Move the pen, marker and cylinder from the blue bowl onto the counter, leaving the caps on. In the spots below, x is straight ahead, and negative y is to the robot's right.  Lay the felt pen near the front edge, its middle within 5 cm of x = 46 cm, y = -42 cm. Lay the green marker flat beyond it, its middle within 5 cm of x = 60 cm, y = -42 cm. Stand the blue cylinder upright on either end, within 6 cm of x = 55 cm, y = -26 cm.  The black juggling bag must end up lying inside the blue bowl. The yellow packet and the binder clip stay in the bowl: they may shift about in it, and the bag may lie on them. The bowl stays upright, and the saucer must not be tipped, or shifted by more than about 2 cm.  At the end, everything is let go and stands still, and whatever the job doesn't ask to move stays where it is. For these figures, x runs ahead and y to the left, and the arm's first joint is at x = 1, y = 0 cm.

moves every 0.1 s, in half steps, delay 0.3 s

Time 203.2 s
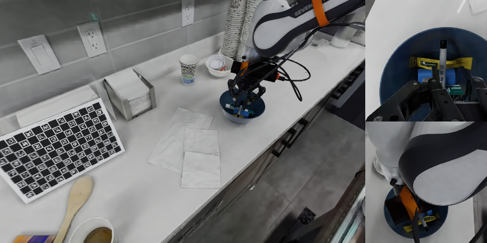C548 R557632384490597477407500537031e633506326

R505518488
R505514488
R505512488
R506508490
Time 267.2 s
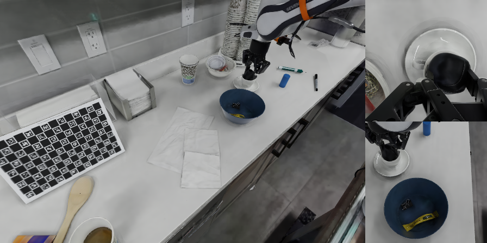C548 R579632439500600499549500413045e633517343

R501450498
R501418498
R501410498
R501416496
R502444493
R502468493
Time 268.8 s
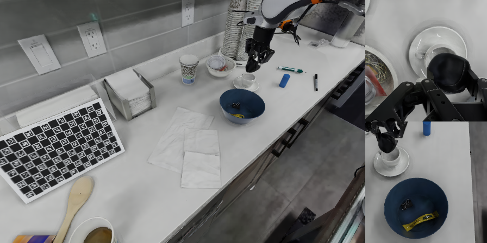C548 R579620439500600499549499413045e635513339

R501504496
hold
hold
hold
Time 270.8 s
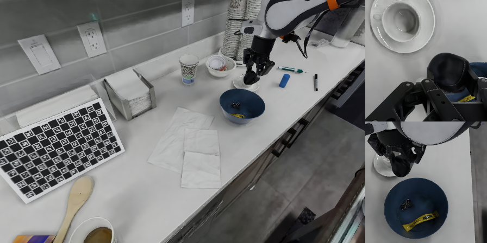C548 R572620414500600497549498413045e637505327

R484530428
R485546442
R492542467
R494548485
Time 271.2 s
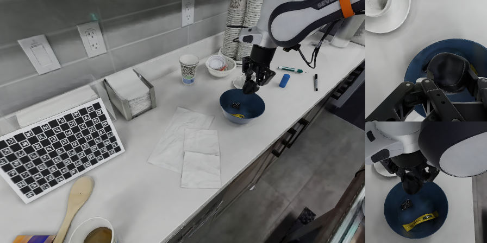C548 R568621400500600497549498413045e639502321

R496548499
R493548504
R489548507
R487544507
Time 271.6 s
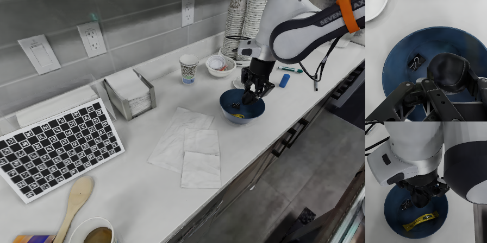C548 R568627392500600498548498413045e639501319

R486532510
R486526512
R487524514
R487524514
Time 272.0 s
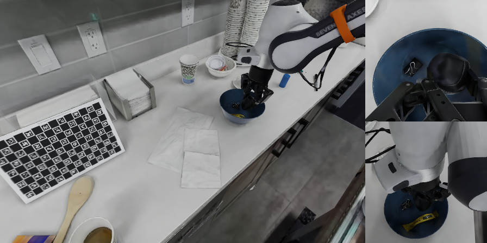C548 R568632391500600498548498412045e638502320

R489526513
R488526511
R489526513
R489520513
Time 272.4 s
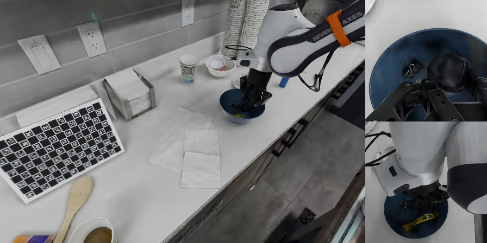C548 R568636391500600498548498412045e637503322

R489514513
R489510513
R489508513
R490508511
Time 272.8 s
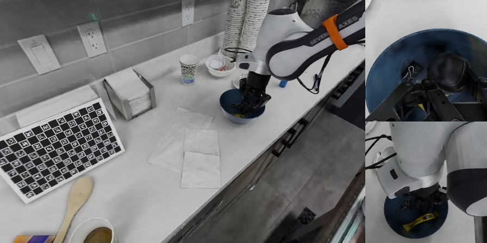C548 R568638391500600498548498412045e636504323

R492506510
R494502510
R496500509
R500498506
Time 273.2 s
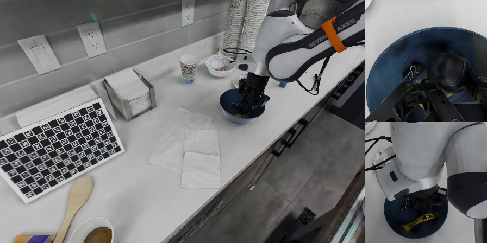C548 R567639391500600499549499413045e635504323

hold
hold
hold
hold
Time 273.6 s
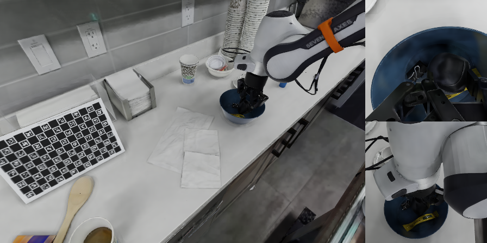C548 R566639393500600500549500413045e634505324

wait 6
R501500498500498498523
R501500498500498498523
R501500498498500499523
R501500498498500500516
R501484498498500500506
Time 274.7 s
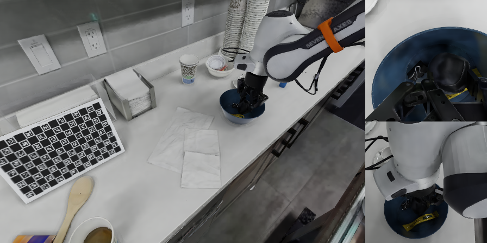C548 R566639393500600500549500413048e634505324

R500468500
R500428500
R500392498
R501364496
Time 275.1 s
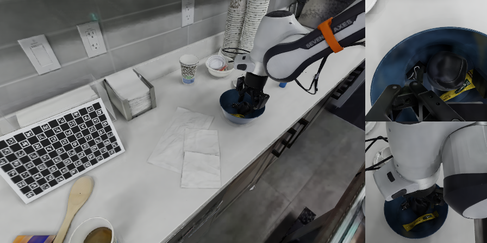C548 R566639393500600500549499413068e635504323

R500350492
R499384488
R499422486
R496466484
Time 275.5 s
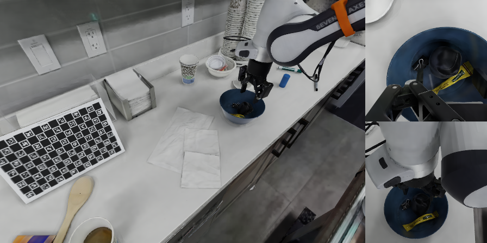C548 R566628394502600500549499413068e638502320

R495492487495496503500
R493504487495496503500
R491504490495496503500
R491504490495496503500
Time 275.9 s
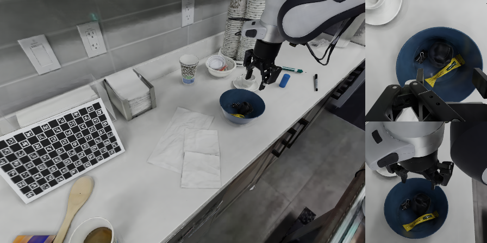C548 R567612394502600501548500412068e643499313

R491504490495496503500
R492504494
R495504497
hold
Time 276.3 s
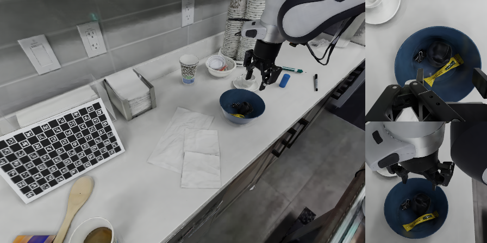C548 R567612394502600501548500412068e643499313

hold
hold
hold
hold
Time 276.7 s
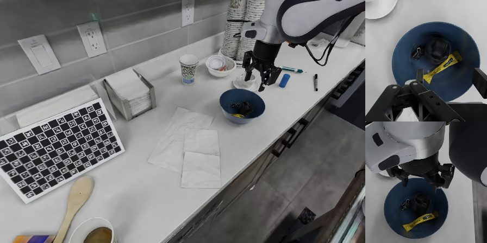C548 R566612392501600499550499413068e643499313

hold
hold
hold
hold
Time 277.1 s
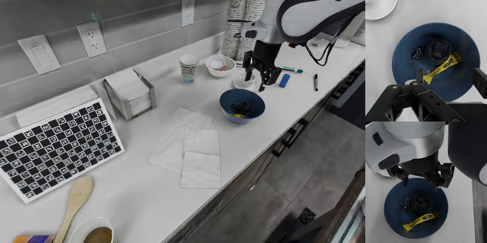C548 R567612392501600499549499413068e643499313

hold
hold
hold
hold
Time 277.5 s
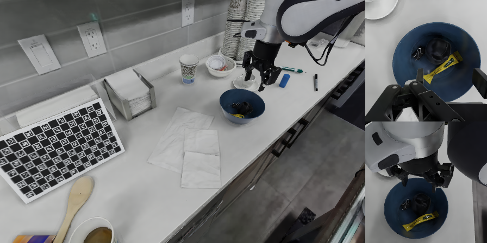C548 R566612393500600499549499413068e643499313

hold
hold
hold
hold
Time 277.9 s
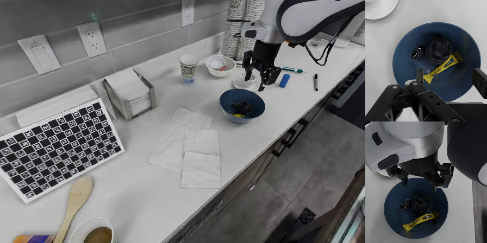C548 R566612393500600499549499413068e643499313

hold
hold
hold
hold
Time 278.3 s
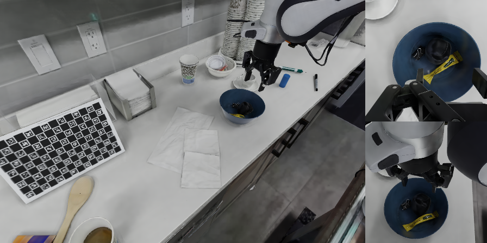C548 R566612393500600499549499413068e643499313

done
